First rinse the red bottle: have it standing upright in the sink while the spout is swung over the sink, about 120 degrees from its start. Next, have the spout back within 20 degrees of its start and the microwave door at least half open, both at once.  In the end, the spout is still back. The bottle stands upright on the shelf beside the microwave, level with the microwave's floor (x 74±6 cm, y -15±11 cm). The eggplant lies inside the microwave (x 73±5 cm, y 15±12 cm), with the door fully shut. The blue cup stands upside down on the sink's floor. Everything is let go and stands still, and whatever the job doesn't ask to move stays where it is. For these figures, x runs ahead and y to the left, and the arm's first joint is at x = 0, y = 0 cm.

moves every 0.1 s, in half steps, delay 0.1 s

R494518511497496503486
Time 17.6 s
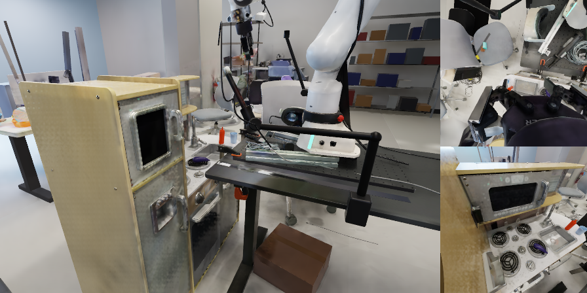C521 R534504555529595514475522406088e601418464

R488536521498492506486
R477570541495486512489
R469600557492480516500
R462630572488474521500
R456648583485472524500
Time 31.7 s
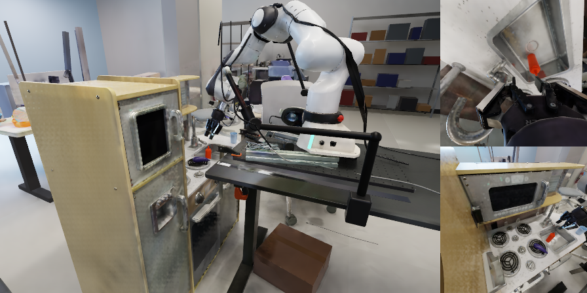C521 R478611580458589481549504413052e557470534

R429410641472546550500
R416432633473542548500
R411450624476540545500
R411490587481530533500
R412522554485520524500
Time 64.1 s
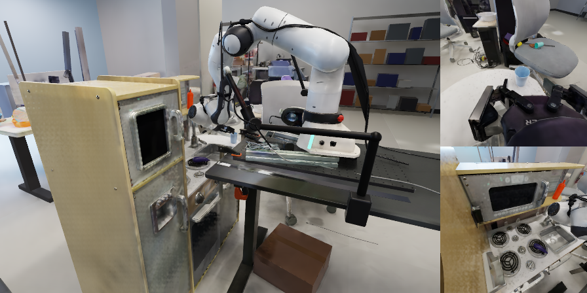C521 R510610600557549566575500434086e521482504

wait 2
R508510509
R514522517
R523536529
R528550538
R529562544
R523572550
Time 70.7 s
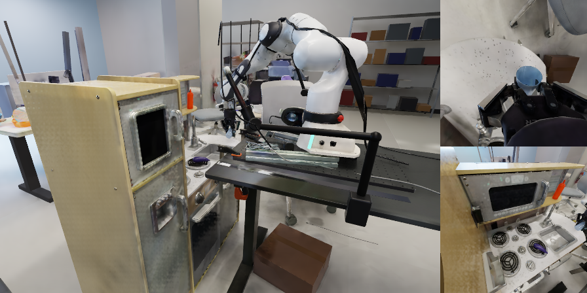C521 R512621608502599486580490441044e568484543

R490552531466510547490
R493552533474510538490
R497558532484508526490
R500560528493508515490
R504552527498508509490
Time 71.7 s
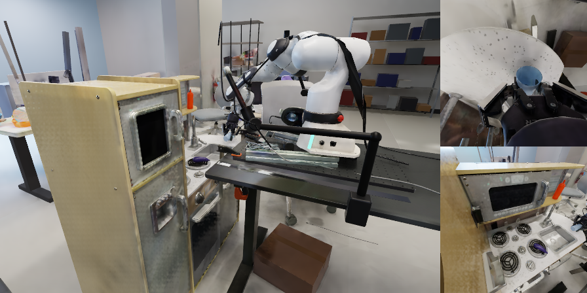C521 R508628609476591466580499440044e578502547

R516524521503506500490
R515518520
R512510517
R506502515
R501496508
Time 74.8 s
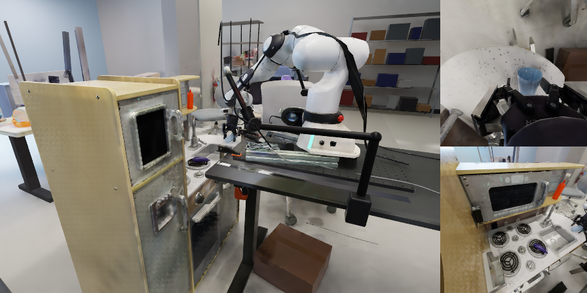C521 R511632614491599490577501437074e571495545

R502480494552496455500
R499482494550496458500
R497486495549496460500
R494492495547496461500
R488498495549494462500
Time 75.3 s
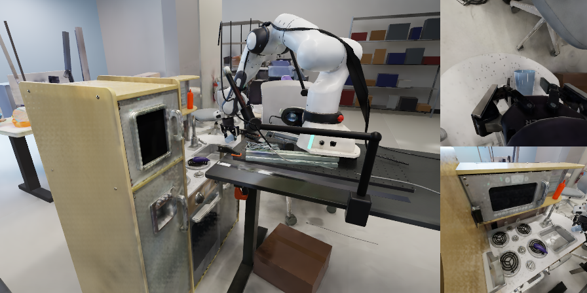C521 R514629615519596522577499436074e551485535

R484504494549494462500
R479512493550492461500
R479522493553492458500
R481528495552492455500
R478528498551490457500
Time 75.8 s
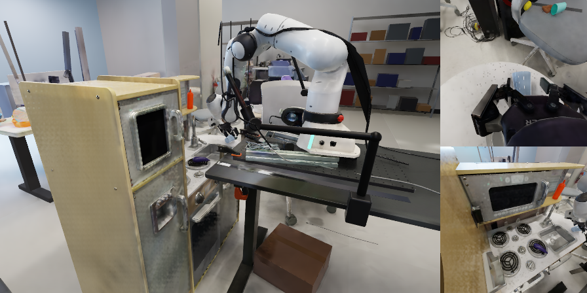C521 R516626615540578548576500435074e531487520

R472528503542490465500
R471530507534490471500
R472530508522490479500
R475528508514490486500
R475528505508490491500
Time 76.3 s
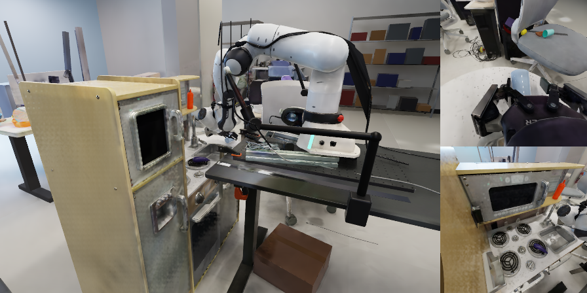C521 R517626615552559562576501435074e522498509

R474526500506490492500
R473526496504490493500
R472528493504490493500
R475526490502492494500
R478520492
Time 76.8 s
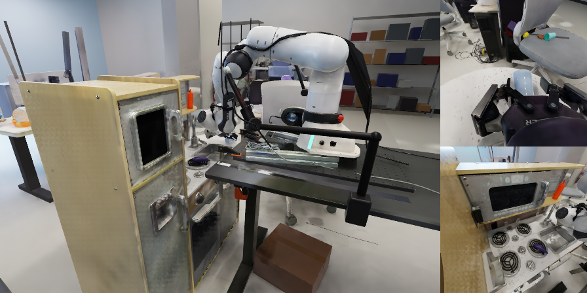C521 R516628616552556564578500437074e522501509

R483510496
R489500501
R497496503
R502494501
R504496501
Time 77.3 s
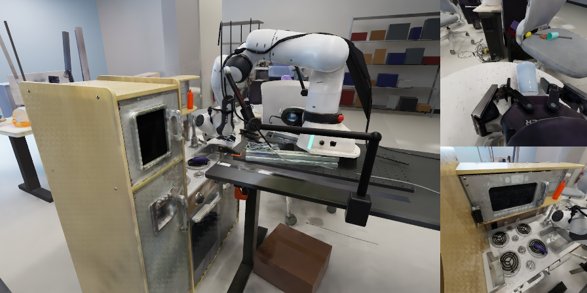C521 R513630615552554566579500439074e521504508

R506498499
R506498499
R506498499
R504498498
R501498498
R500498497
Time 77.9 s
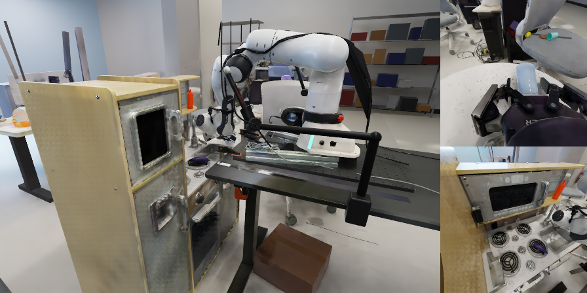C521 R514630616552554566579500438074e522504509

R498498496
R498498496
R501500496
R502500494
R503500497
R501500496
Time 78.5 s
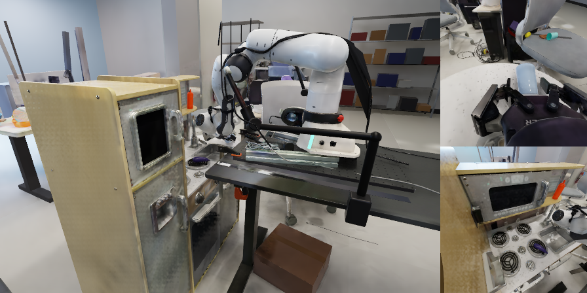C521 R513629616552554566579500438074e522504509

R500500500
R500502500
hold
hold
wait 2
R497502500499500502460
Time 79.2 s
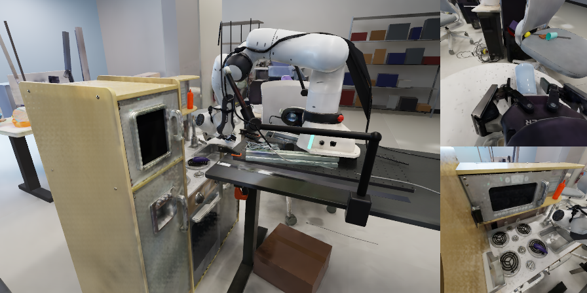C521 R514629615552555566578500438074e522503509

R499502502499500502460
R499502502499500502460
R499500502500500500460
R500500500500500500460
R498500499500500500460
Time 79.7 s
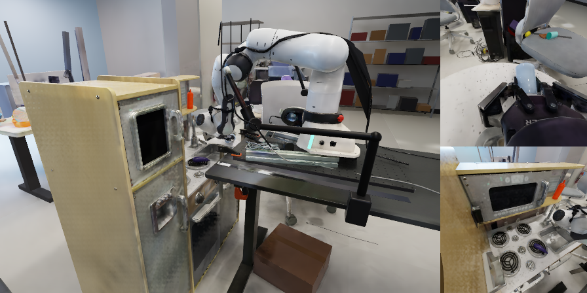C521 R514629616552555565579500438044e522503509

R498500499500500500460
R498500499500500500460
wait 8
R500480500
R498460499
R490446481486498507490
R482438462473496514490
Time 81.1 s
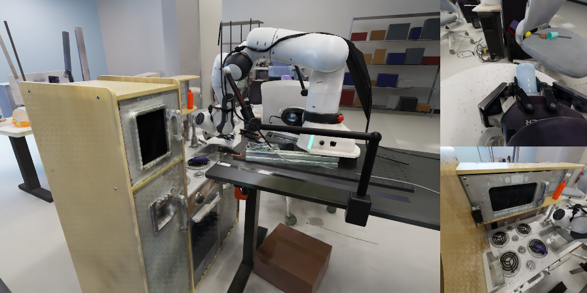C521 R513628616551556565579500438044e522500509

R472440436457496521490
R469442418443496526490
R470446408435498529490
R471448403433498531490
R472456405434496534490
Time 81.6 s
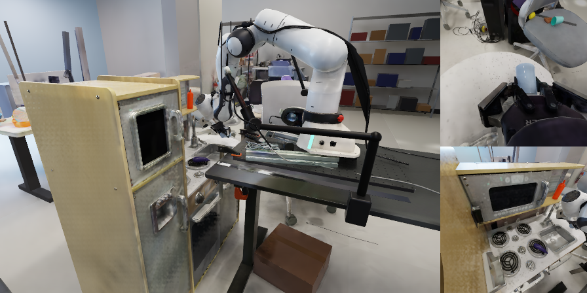C521 R504619605540578548582494443044e528481514

R472464405434496534490
R473476403436494533490
R474486406436494533490
R476500406436494533490
R478512407436496530490
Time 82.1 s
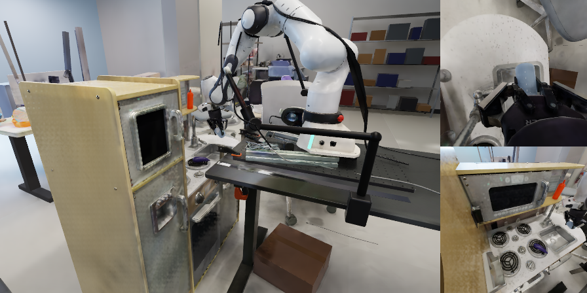C521 R494612589518597514587491451044e545467525

R478524407436496530490
R474534409435496532490
R470546411435496535490
R466556412435496535490
R461564419434498536490
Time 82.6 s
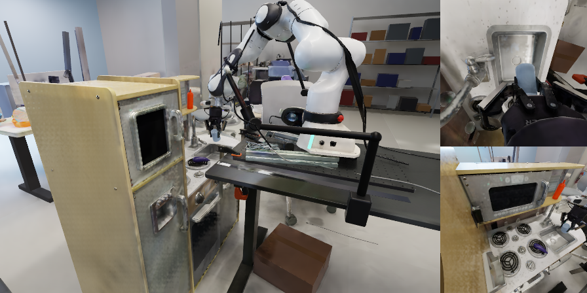C521 R488611572496597477591494459044e561469535

R455568419434498536490
R460592436443500531490
R467616449454502524490
R477632468467502515490
R485636480478504508490
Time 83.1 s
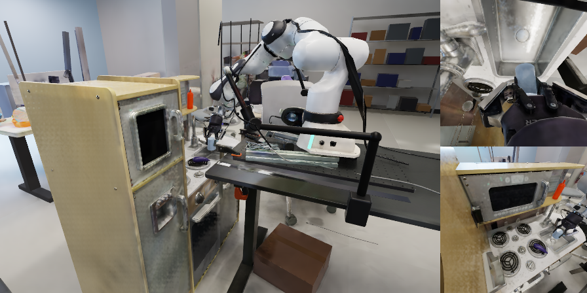C521 R482621560480583448593501464044e569486543

R492618488485504503490
R496600492488504498490
R499582494491502495490
R504570493492500494490
R506556492494500492490
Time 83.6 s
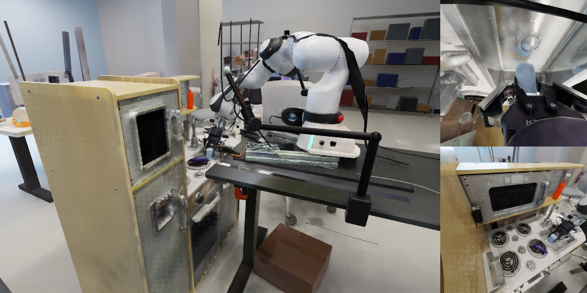C521 R479635559474579444593503462044e568502544

R510548490494498492490
R515542489494498492490
R517538488494498492490
R519536487494500492490
R519536487494500492490
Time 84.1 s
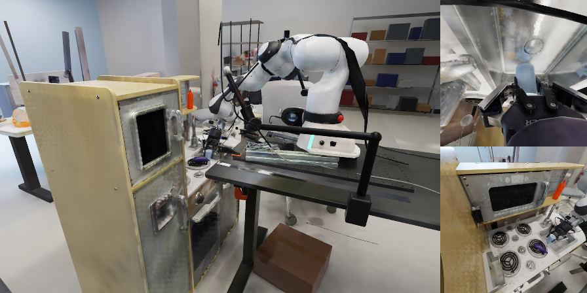C521 R478638560474579444593504463044e566506543

R516534490495500493490
R508524494497500495490
R501512498
hold
R500494503
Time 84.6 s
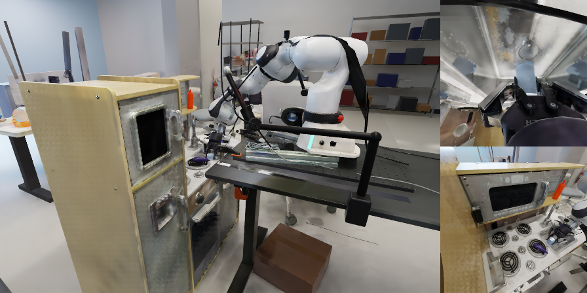C521 R480643558477578442593499463044e564509542

R503494503
R506496499
R504496498
R504496498
R504496498
R504496498
R504496498
R504496498
R504494498500500500518
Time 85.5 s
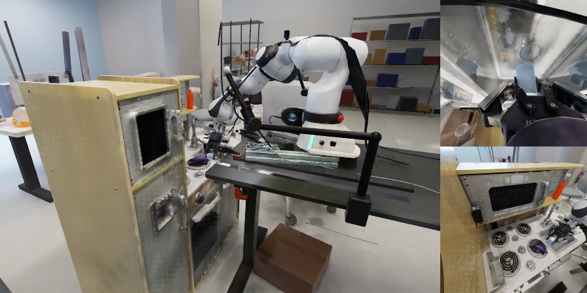C521 R480642558477578442593499463044e564509542

R503494497500500500518
R503494497500500500518
R503494497500500500511
R503476505
R504460511
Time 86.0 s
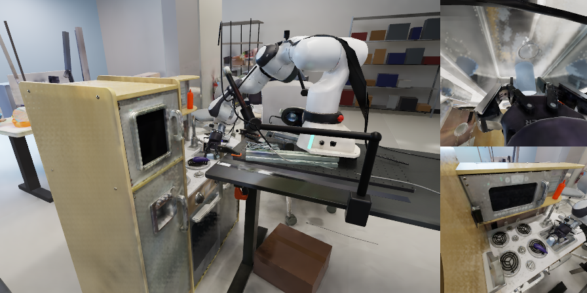C521 R481642558478578442593499463062e564508543

R506434521
R509414523
R508386519
R507364514e526390503
R502342501500504497500e529364496
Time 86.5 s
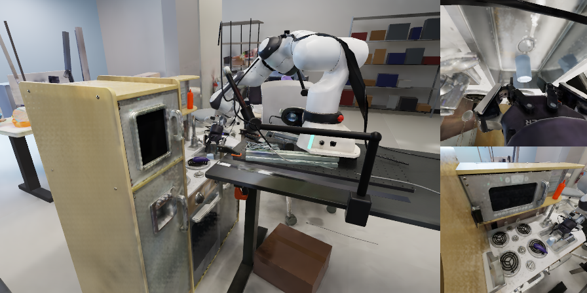C521 R482629563477578442593500463062e567498544

R499326492502506494500
R494328482510516490500
R492336475517524483500
R489354473526536478500
R482368472533546475500
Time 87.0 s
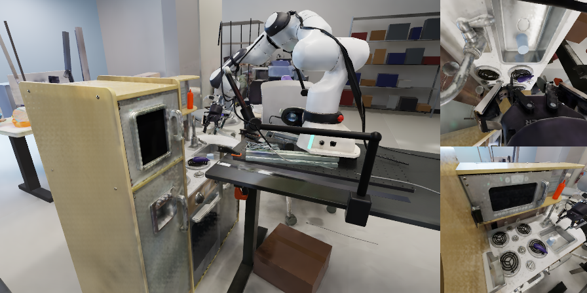C521 R480600563475581446590499457062e571474541

R475374467536554475500
R472372464536560475500
R465370461532566477500
R459368459528570482500
R455370458521572487500
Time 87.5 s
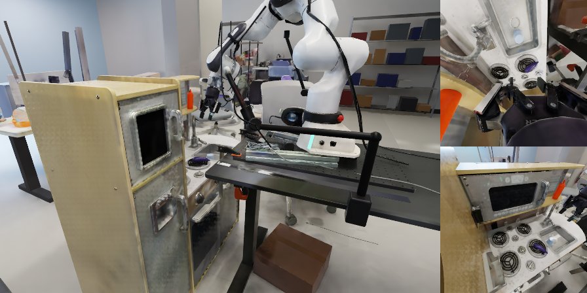C521 R475578557474591469571496429062e570447525

R453374459516574490500
R452378458514576493500
R447382457511576496500
R443384456508576499500
R440384453509574502500
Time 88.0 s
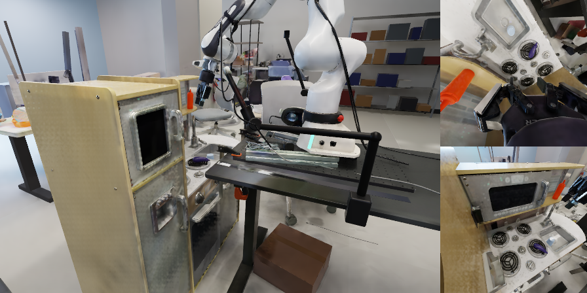C521 R468558548472595487532496405062e568431504

R442390455507570504500
R442394455507568504500
R445400457507564504500
R445404460507560504500
R444420464505554504500
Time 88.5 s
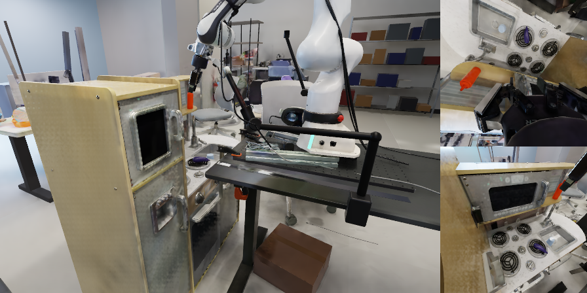C521 R461540540470595501489498401062e569423487

R444436467505548504500
R446478481504534501500
R444514493503522500500
R442540504502512501500
R433554512500506503500
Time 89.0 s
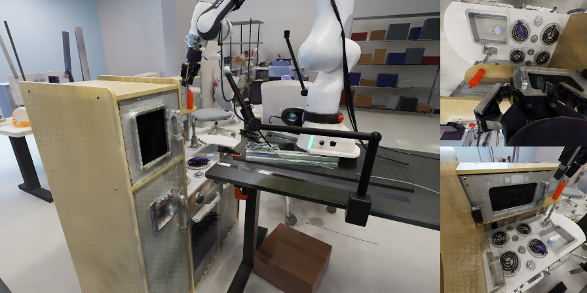C521 R457534536472595511465500406062e570422482

R425556513
R421552511499500507500
R428534506499498507500
R435516501501498508500
R442502499502498507500
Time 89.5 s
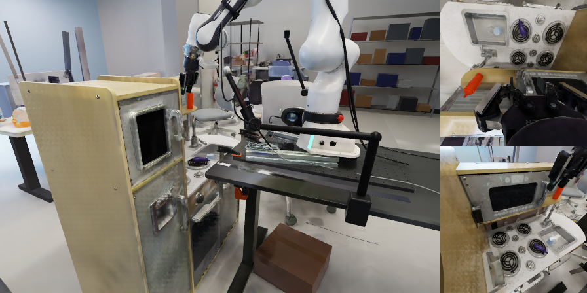C521 R454544538474596510463500407062e564425489

R446494497502498507500
R449492497502500507500
R451494496502500507500
R458496497503500505500
R470502499
